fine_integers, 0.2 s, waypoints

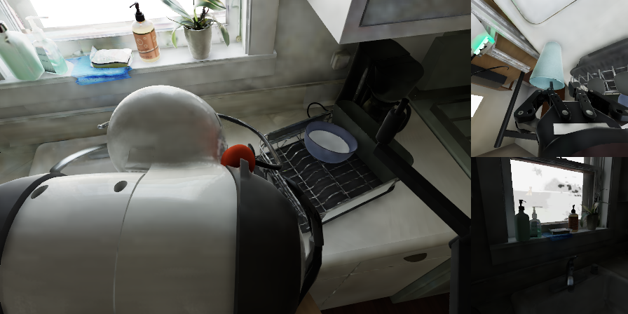R 213 -259 132, -56 -44 -70, 71 -69 -14, 43. Camera -81 -51 835, 57 -25 -78, -40 -92 0
21323,-25898,13177,24890,11489,-11204,4328

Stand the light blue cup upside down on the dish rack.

21007,-26613,12166,24811,11118,-11305,4359
